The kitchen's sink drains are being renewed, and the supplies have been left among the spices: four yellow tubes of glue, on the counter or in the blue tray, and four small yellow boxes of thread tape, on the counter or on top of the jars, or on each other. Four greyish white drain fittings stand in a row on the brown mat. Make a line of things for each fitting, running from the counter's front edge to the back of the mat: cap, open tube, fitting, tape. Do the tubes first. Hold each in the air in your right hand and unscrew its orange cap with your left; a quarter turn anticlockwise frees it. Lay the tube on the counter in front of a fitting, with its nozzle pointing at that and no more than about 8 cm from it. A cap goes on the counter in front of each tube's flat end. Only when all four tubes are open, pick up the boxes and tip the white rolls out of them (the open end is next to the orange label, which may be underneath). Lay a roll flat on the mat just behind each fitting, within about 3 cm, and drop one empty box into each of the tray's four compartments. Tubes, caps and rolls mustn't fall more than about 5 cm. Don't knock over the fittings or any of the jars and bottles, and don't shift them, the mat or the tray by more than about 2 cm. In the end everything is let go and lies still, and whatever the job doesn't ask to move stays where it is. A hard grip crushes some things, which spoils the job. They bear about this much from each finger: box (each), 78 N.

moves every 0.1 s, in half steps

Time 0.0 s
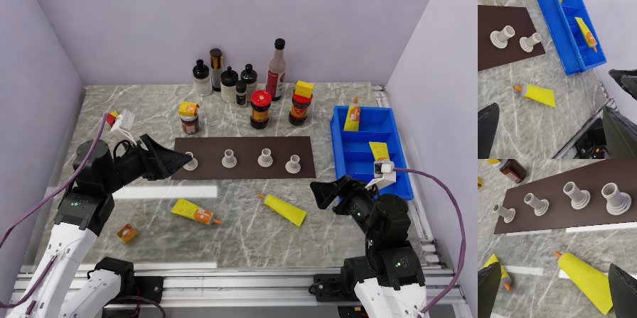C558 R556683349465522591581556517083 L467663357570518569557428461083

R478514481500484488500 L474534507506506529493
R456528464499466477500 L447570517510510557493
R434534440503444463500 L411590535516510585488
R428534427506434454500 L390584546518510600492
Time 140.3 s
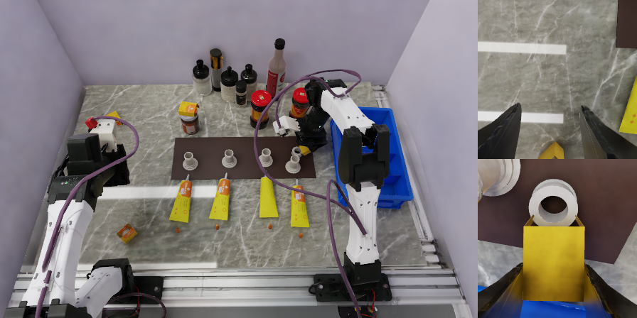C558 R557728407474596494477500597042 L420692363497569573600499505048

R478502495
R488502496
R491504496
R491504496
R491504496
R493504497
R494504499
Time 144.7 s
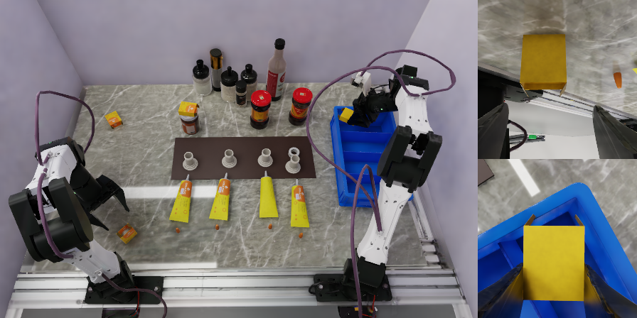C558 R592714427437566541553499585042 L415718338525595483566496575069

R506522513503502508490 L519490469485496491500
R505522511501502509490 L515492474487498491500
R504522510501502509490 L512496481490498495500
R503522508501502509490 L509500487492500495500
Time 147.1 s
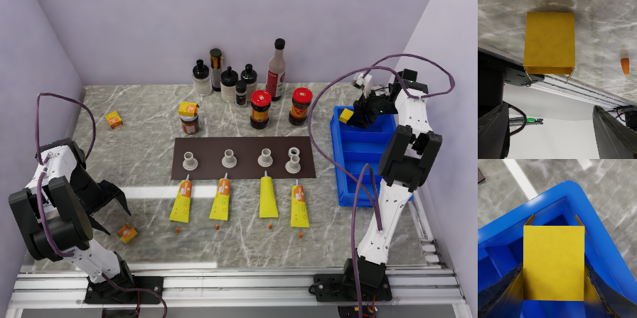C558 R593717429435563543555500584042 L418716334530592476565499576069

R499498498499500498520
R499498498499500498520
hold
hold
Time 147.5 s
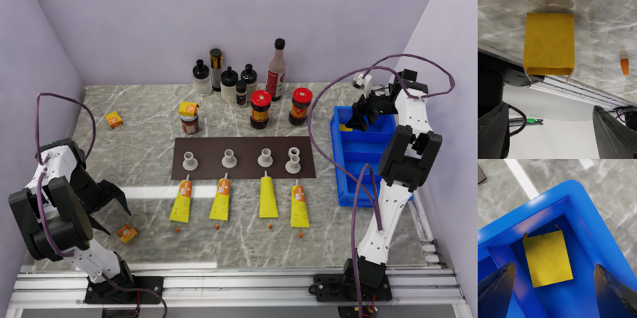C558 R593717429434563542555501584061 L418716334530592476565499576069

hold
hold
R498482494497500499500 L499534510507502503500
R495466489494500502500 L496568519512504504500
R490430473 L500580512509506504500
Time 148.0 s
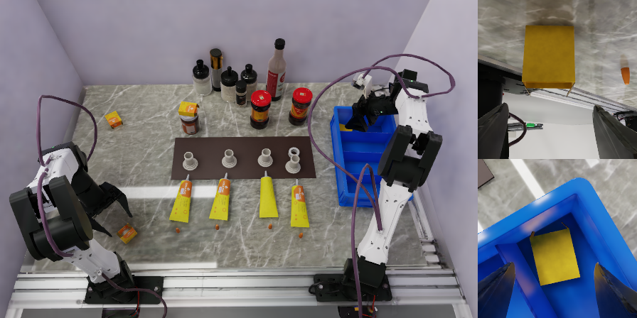C558 R592716427434563540555504584061 L418721334529593477565498576069

R485396462 L500576507504504502500
R486394464503500498500 L504560502500504500500
R488390474511500495500 L505548497497504499500
R495418489511500495500 L503532498
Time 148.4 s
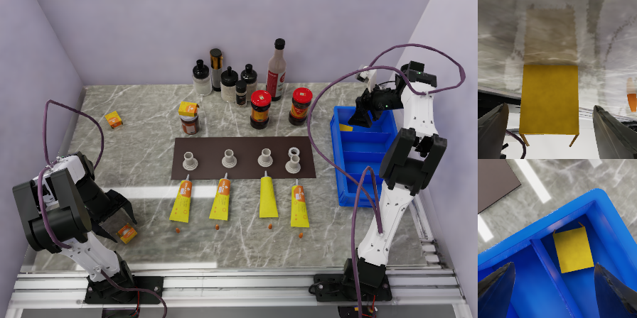C558 R590704422434563540555504584061 L419730333530592476565499576069

R499452498510500496500 L502518499
R501476502 L499508503
R499484503 L501504502
R499484503
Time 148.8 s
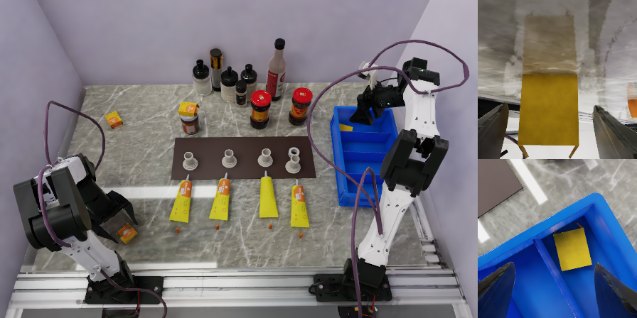C558 R590701422434563541555502584061 L419731334529593476566499576069

R499484503
R501484502
R501484502
R501486502
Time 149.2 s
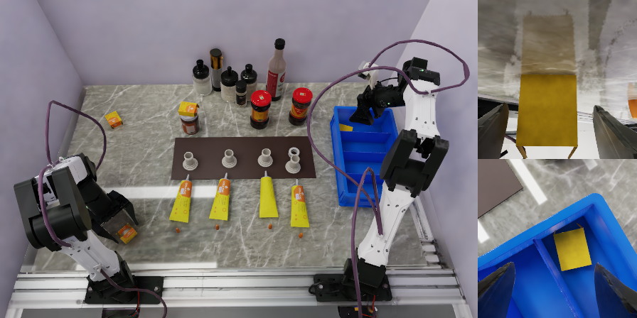C558 R590701422434563541555502584061 L419731334529593476566499575069

R501488502
R502492503
R502496503
hold
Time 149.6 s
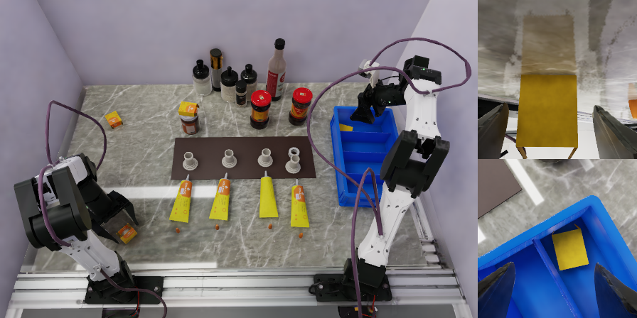C558 R590699422435563543555500584061 L419732334529592476566499575069

hold
R500506500
R500506500
R500504500
R500506500
R500506500
R498504501
R500504500
R500504500
R500504500
R500504500
R500504500
R500504500 L500500500500500500460
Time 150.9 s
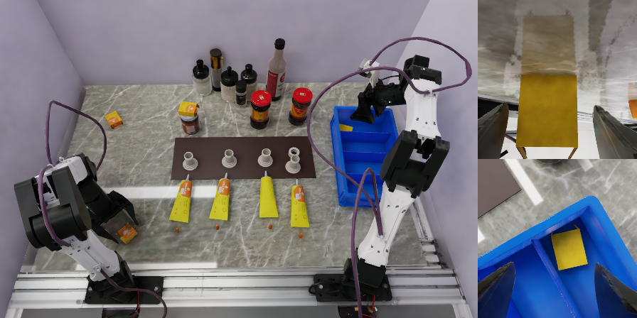C558 R590699422435563543555500584061 L419732334529592476566499575063

R500504500 L500500500500500500460
R500504500 L500500500500500500460
R500504500 L500500500500500500460
R500504500 L500500500500500500460
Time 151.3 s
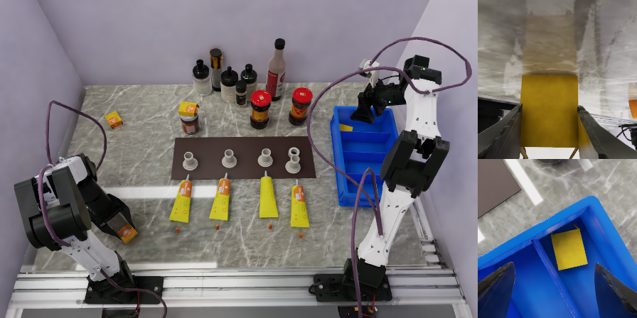C558 R590699422435563543555500584061 L419732333529592476566499575042

R500504500 L500500500500500500460
R471516488503486498500 L500488496499500498490
R442528475507474496500 L502476492496500498490
R404540445507462496500 L503458489
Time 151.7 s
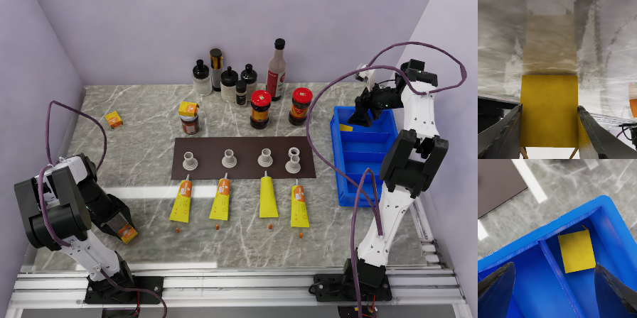C558 R587704420433564538551502586061 L419731333530592474566499575042

R374530428510452496500 L504442488493500497490
R360510416512448497500 L512442497510508501490
R358498414515446498500 L519448507525516503490
R358496410512446500505 L551470510548530505490
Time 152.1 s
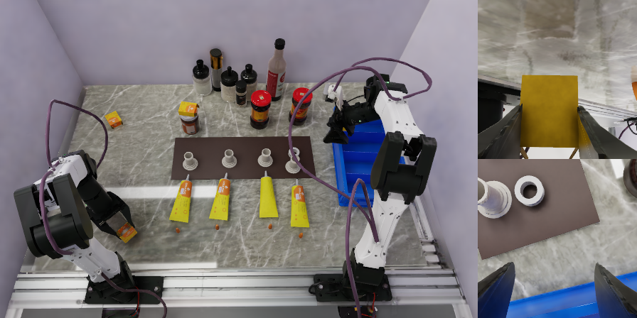C558 R565709406427565519527503596062 L421726332527594477570497571042

R357498404508446502505 L582488510561540504490
R356492399505446504505 L615504503569548501490
R356486395502448503500 L629508513575550502490
R359472393500448504500 L640504527582546503490
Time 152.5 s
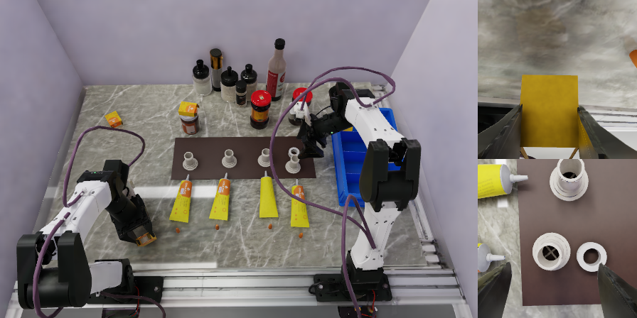C558 R542709392425566499500501600066 L438727328520598499590482541042

R361462389498450504500 L647500538587544502490
R396466410498460504500 L654490545590544500490
R429472429496472505500 L663478556594544495490
R465480456498484504500 L677462559595546490490
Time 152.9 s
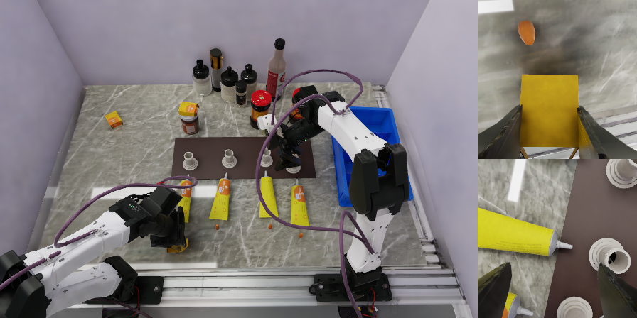C558 R524705380426566484478500598066 L461728326524594526597477493042

R487484475498492504500 L687450560595550485490
R490482480499494506500 L696438556594554484490
R491482482500494504500 L704422553592558480490
R492482484500494504500 L706410552587556476490
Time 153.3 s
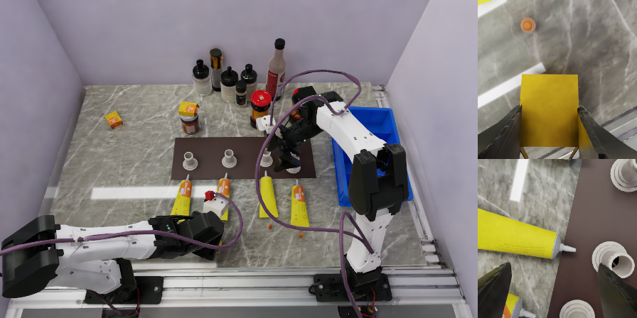C558 R523705379427566483478501597066 L485729326536582545586490450042

R493482485500494504500 L701406548578554474490
R496482486500496504500 L665428540559536470490
R497482488 L631450531542522469490
R495482489 L591474525527508471490
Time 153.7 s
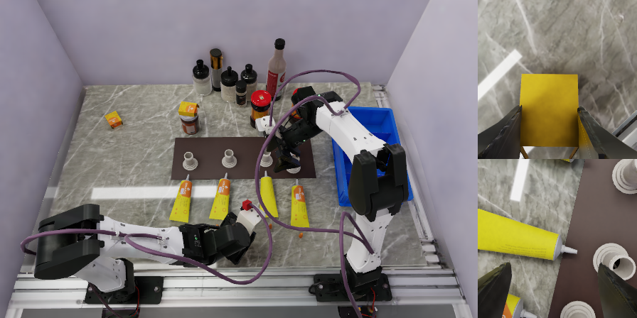C558 R523705379427566482477501597066 L504728328549570552572500431042

R495484489 L570488522519502474490
R495488492 L547498518513500480490
R494494494 L528508515510498486490
R496498498 L520498513509498487490
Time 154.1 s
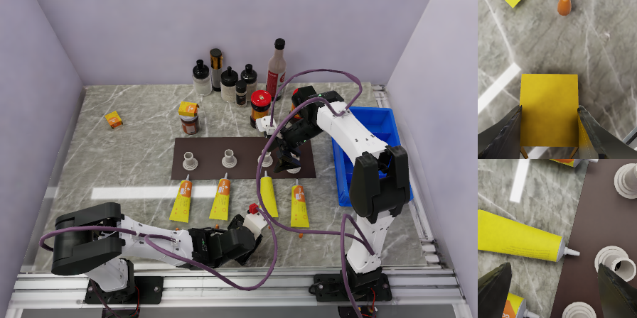C558 R523703377426565482476500597066 L508731329553566553571500429042

L514496510506498491490
L508496509506498494490
L507496507504498495490
L505496508504498495490
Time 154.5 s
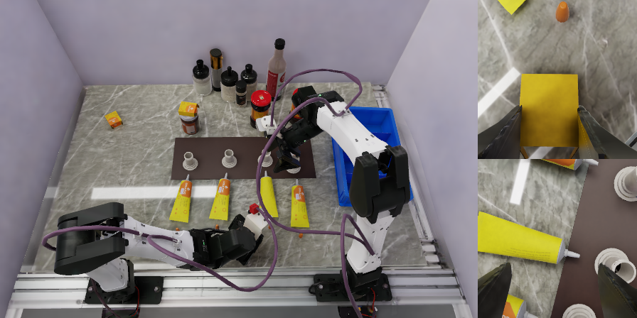C558 R523703377426564481475500597066 L509731330554564554571500429042

L504496507504498495490
L504496507
L503496505
L503496505
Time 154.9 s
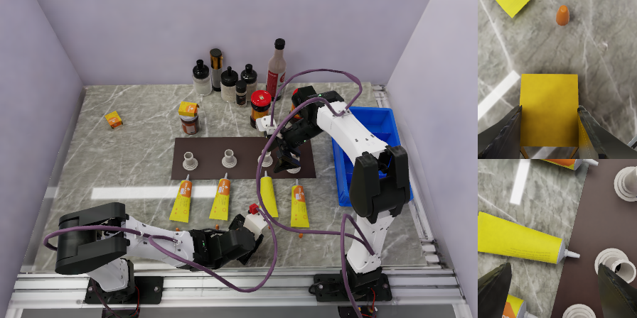C558 R522703377426564481475500597066 L510731330555563555571500429042

L502496503
L501496502
L501496502
L501496502
L501496502
L501496502
L501496502
hold
L503496501
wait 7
L503498501499500498528
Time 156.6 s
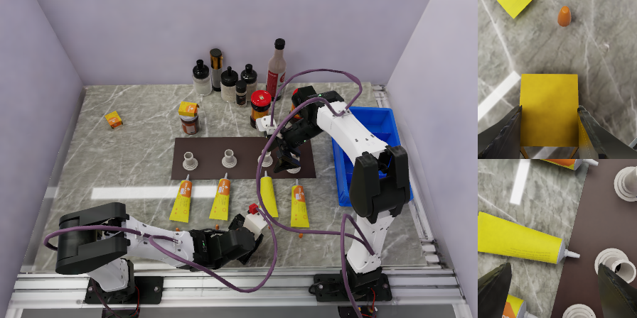C558 R522703377426564481475500597066 L510731330555563556571500430042

L503498501499500498528
L503498501499500498527
hold
L503498498
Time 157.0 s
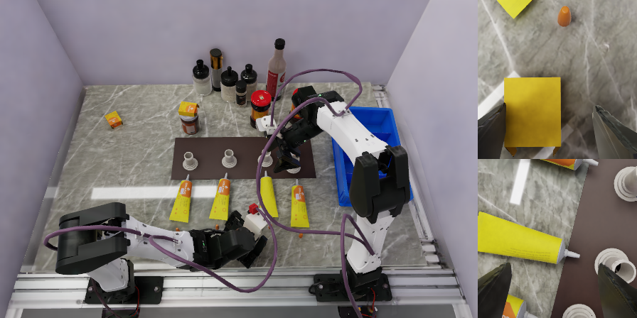C558 R522703377426564481475500597066 L510731330555563556571500430069

hold
hold
L497490499499500503500
L493484497499500506500
L491468496497500507500
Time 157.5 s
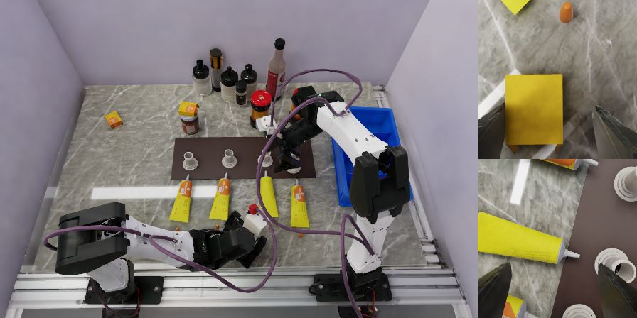C558 R522703377426564481475500597066 L509731330553564555571501430069

L491450496499500506500
L492436514
L489436528497498499500
L475452565496494500500
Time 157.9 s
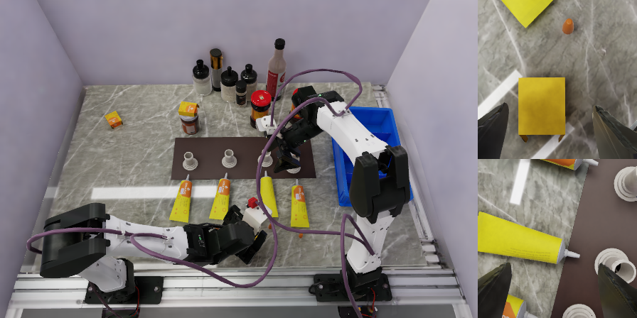C558 R522703377426564481475500597066 L508723332554563556572500431069

L461466596495492503500
L446476621495490503500
L440476630495490503500
L438472634495490503506
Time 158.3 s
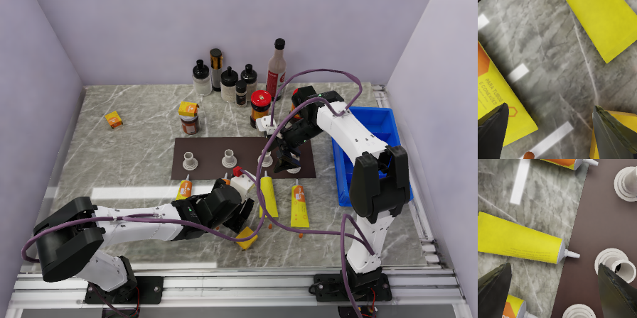C558 R522703377426564481475500597066 L498720353545565561581500441069

L440468637495490503506
R489522479503488505500 L438468638493488504505
R478544457506476510500 L434476636488488507500
R467568414503464512500 L431478634486486509500
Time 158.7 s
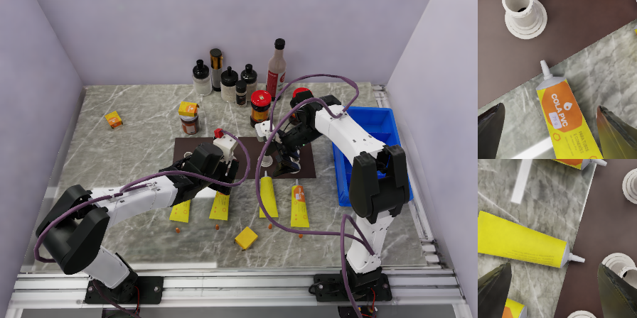C558 R522708374426564477471501596066 L487714377536566566588499453074

R457570387503454517500 L428474630486486509500
R453554366501450521500 L427470629485486507500
R453534357503448524500 L426466627484484508500
R453504347500448526500 L425464625483484506505
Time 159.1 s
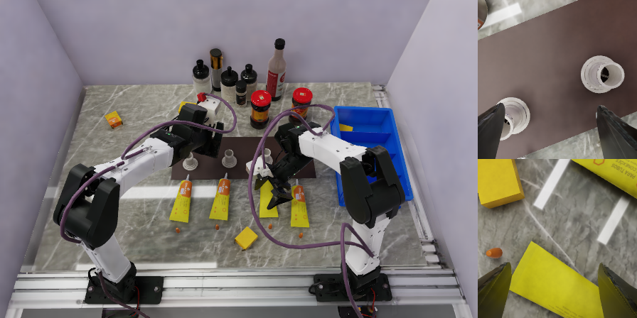C558 R516721352432559456448504585066 L475707401525568569594500466075

R454486340496446524500 L425462621483482506505
R465478373496458519500 L424460612478484507505
R481480406494472513500 L424458605476482508500
R498484440494486509500 L441458594486488504500
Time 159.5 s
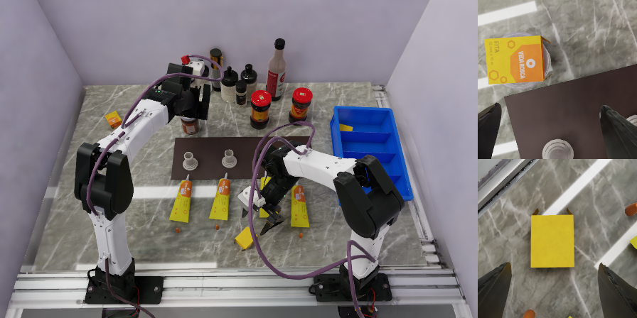C558 R510721334440554441430500571066 L463697425515570570598500479080

R504486462496494505500 L455460578496490500500
R503486472495496503500 L475486535
R503486479 L489502509493502500500
R501486483 L496512493491504501500
